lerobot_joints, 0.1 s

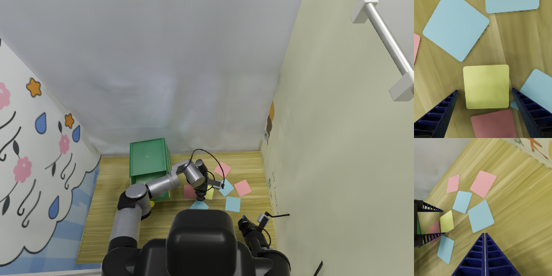R joints 42 -31 20 -144 6 40 -22, 233 -206 101, 74 9 -67, -38 -76 -52, 4. L joints -66 23 -69 -65 71 64 135, 384 -11 20, -4 -26 -97, -99 17 -1, 89. Camera 38 -48 1266, 48 3 -88, 2 -100 -2
{"right_j1.pos": 41.6, "right_j2.pos": -31.5, "right_j3.pos": 20.3, "right_j4.pos": -144.2, "right_j5.pos": 5.6, "right_j6.pos": 40.0, "right_j7.pos": -22.3, "right_grip.pos": 4, "left_j1.pos": -66.4, "left_j2.pos": 22.9, "left_j3.pos": -68.7, "left_j4.pos": -65.3, "left_j5.pos": 71.4, "left_j6.pos": 64.5, "left_j7.pos": 134.8, "left_grip.pos": 86}

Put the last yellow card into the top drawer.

{"right_j1.pos": 41.6, "right_j2.pos": -31.5, "right_j3.pos": 20.3, "right_j4.pos": -144.2, "right_j5.pos": 5.6, "right_j6.pos": 40.0, "right_j7.pos": -22.3, "right_grip.pos": 3, "left_j1.pos": -65.9, "left_j2.pos": 22.0, "left_j3.pos": -69.1, "left_j4.pos": -63.7, "left_j5.pos": 71.2, "left_j6.pos": 63.7, "left_j7.pos": 135.4, "left_grip.pos": 86}
